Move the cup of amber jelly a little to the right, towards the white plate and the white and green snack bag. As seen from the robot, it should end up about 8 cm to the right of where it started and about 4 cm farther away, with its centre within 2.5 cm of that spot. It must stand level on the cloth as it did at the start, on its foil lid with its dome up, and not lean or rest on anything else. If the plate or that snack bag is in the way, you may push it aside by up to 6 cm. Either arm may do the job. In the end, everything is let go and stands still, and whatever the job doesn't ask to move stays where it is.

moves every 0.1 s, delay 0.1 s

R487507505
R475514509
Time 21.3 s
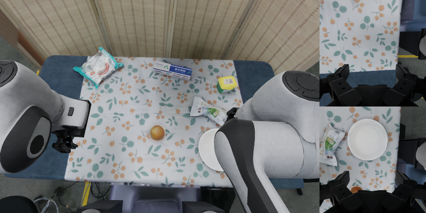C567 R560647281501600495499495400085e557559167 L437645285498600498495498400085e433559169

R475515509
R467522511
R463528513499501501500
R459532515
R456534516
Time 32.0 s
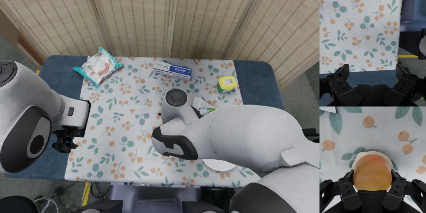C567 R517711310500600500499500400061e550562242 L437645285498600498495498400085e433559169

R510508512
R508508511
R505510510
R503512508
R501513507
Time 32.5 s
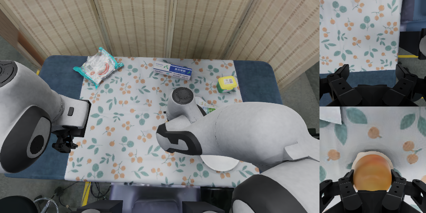C567 R521712312500600500499500400061e552563244 L437645285498600498495498400085e433559169

R501514507
R501514507
R500511507
R500508506
R499505506
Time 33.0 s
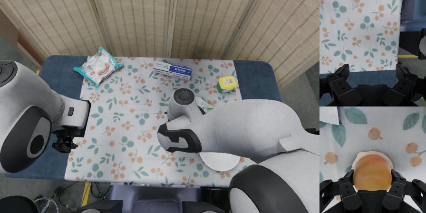C567 R522715313499600500498500400061e552565246 L437645285498600498495498400085e433559169

R499504506
R499503506
R499503506
R500504505
R500504503
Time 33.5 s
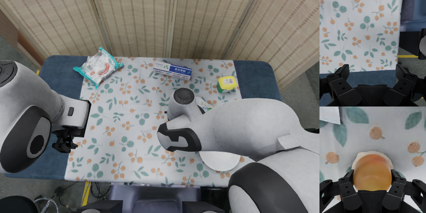C567 R522716314499600500498500400061e552565247 L437645285498600498495498400085e433559169

R500503501
hold
R500502499
hold
hold
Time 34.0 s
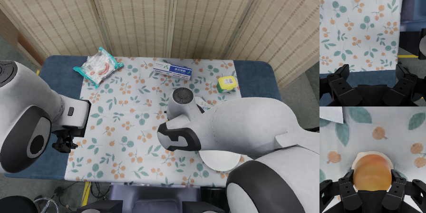C567 R522716314500600501500501400061e551566248 L437645285498600498495498400085e433559169

hold
hold
hold
hold
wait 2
R500501499499500500524
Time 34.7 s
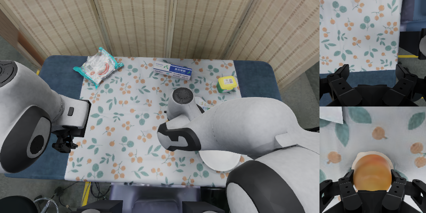C567 R522716314500600501499501400061e551566248 L437645285498600498495498400085e433559169

R500501499499500500524
R500501499499500500524
R500498500500500500511
R500488501
R500480502
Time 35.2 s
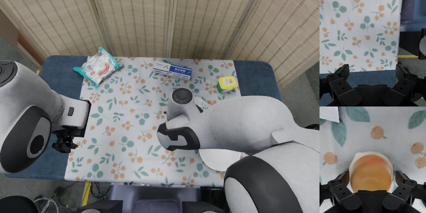C567 R521718314500600499499499400085e551566248 L437645285498600498495498400085e433559169

R501461500
R501443498
R502427496
R503418494
R505435492
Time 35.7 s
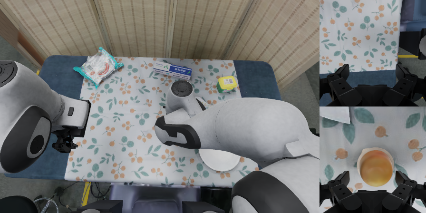C567 R520705317500600499497499400085e552562242 L437645285498600498495498400085e433559169

R505457489
R505479487
R505493485
R505497485
R504496487
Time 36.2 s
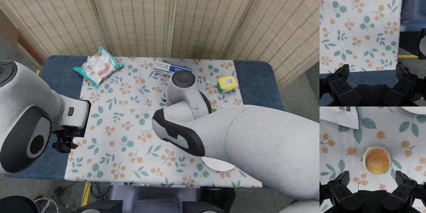C567 R521695317501600500498500400085e552558233 L437645285498600498495498400085e433559169

R503494490
R503492494
R501492497
R500494499
R500497500
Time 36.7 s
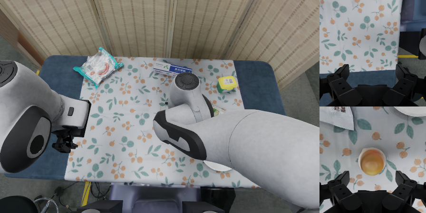C567 R522694314500600500499500400085e552557230 L437645285498600498495498400085e433559169

hold
R499503501
R499503502
R499503502
R499503502
R499503502
R499503502
R499503502
R499503502
R499503502
R499503502
R499503502
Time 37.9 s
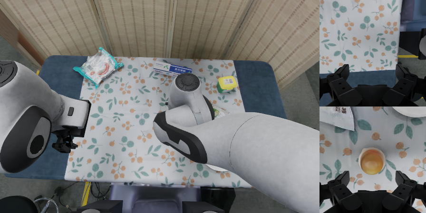C567 R522693314500600500499500400085e552556229 L437645285498600498495498400085e433559169

R499502502
R500501502
R500499502
R500499503
R499498502
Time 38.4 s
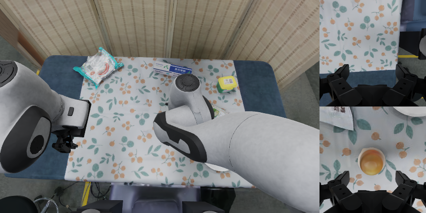C567 R522694314500600500499500400085e552556230 L437645285498600498495498400085e433559169

R499499502
hold
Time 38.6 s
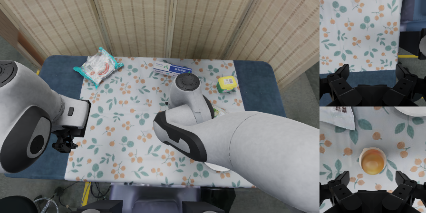C567 R522694314499600501499501400085e552556230 L437645285498600498495498400085e433559169

done
